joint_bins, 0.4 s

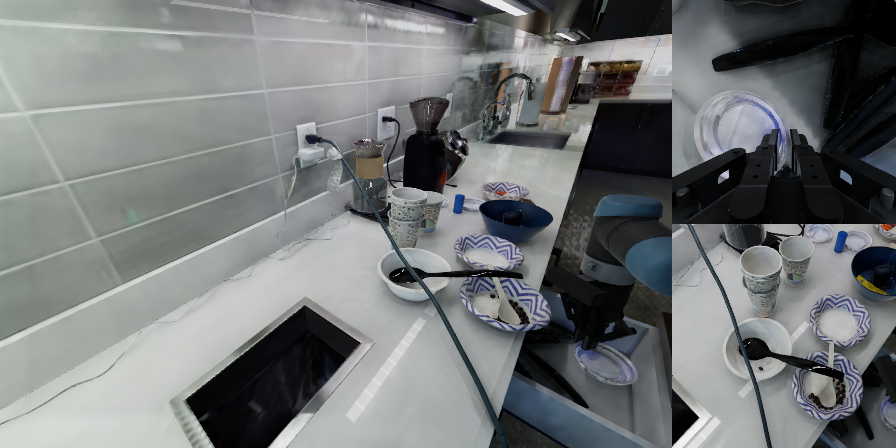R joints -200 -65 120 -140 -94 -119, 487 -48 -83, -12 -2 -99, 98 17 -13, 10. Camera 94 433 426, 88 5 -48, 2 -100 -6

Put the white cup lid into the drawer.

128 135 129 120 128 128 1
